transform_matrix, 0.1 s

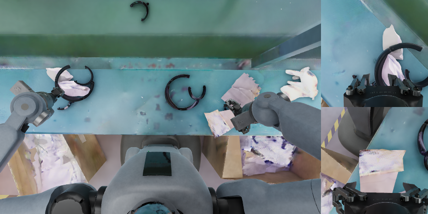R 198 -301 89, -17 10 -98, 87 48 -10, 102. L 289 424 89, 12 12 -99, 72 -70 1, 42. Camera 286 -14 1066, -4 1 -100, 0 -100 -1
right matrix: -0.460 0.870 -0.175 0.198 0.870 0.481 0.105 -0.301 0.175 -0.104 -0.979 0.089; gripper: 0.102
left matrix: 0.685 0.718 0.124 0.289 0.708 -0.696 0.120 0.424 0.172 0.006 -0.985 0.089; gripper: 0.042

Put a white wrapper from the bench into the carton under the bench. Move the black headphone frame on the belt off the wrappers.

right matrix: -0.461 0.869 -0.178 0.194 0.869 0.483 0.107 -0.298 0.179 -0.105 -0.978 0.068; gripper: 0.103
left matrix: 0.683 0.720 0.119 0.290 0.710 -0.694 0.121 0.427 0.170 0.002 -0.986 0.072; gripper: 0.040
